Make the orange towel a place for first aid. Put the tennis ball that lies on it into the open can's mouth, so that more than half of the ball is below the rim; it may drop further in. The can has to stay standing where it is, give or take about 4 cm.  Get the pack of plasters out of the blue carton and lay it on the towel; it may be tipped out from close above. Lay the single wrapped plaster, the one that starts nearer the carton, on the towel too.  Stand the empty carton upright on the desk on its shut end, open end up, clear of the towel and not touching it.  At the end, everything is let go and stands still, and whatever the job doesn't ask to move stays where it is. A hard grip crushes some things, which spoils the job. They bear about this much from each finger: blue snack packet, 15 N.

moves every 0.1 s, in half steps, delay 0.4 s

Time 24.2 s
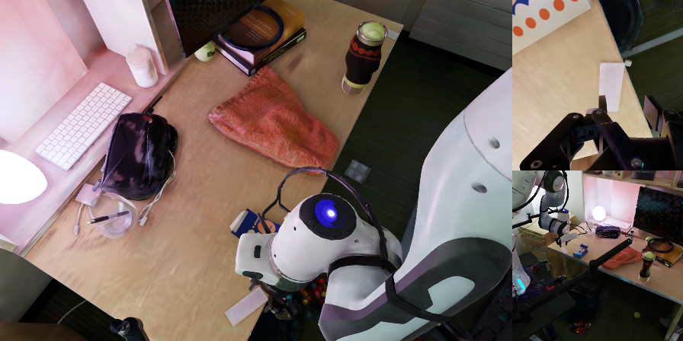C563 R503679269479596483559499419047e580526280

R494512508
R496508504
R498504502
hold
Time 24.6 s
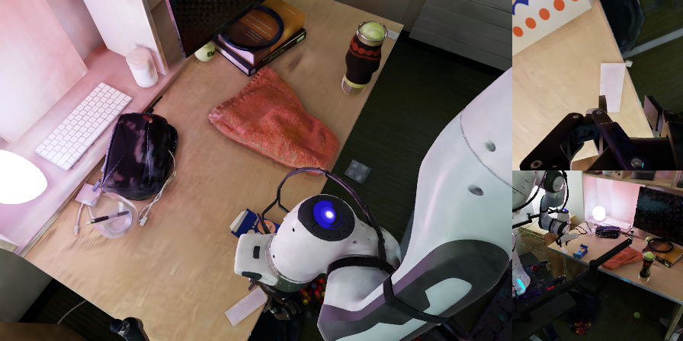C563 R503680269479597484558499419047e580527280

hold
hold
hold
hold
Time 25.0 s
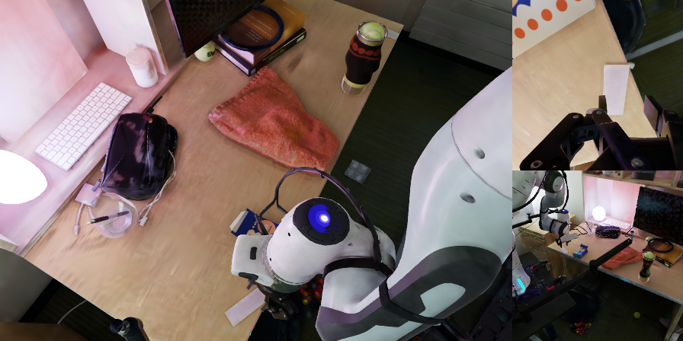C563 R502681270480597485557500418047e578528279

R496508498
R490518495
R484534491500498500500
R481544489
R479550489
R480548491
R484538495
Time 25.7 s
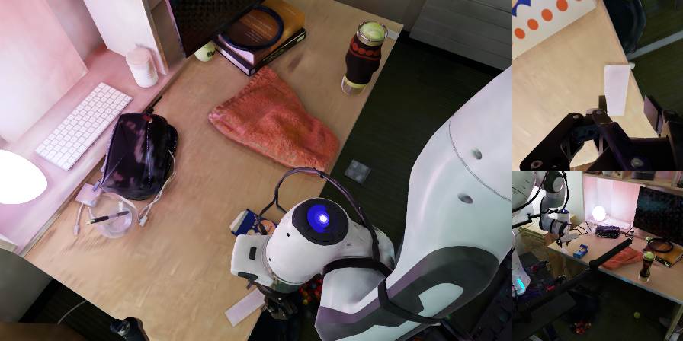C563 R502682270480597485558500418047e577529279

R488532497
R488530499
R490530499
R490532497
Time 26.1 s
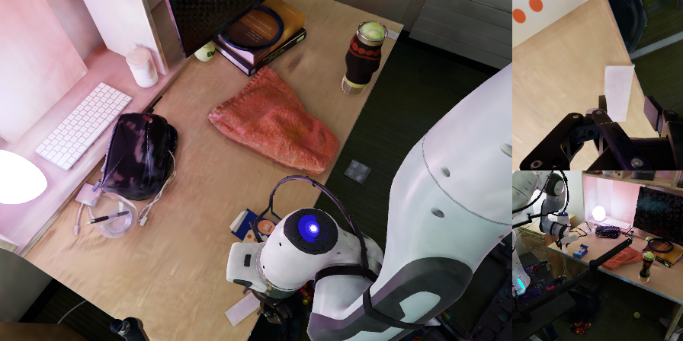C563 R500689268480597485558499419047e574534279

R490530497
R492528498
R492524500
R494520500
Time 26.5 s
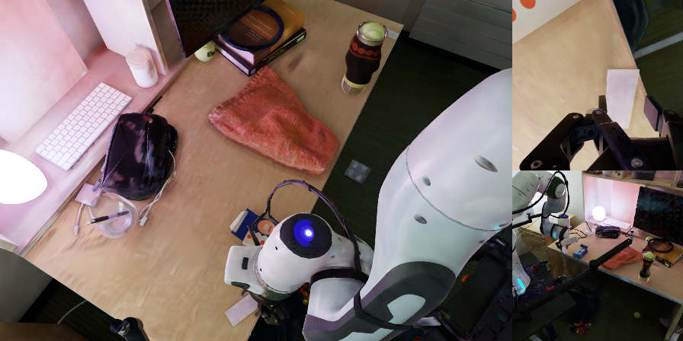C563 R499693268480597485558499419047e572538279

R494516500
R496518500
R496518500
R496518500
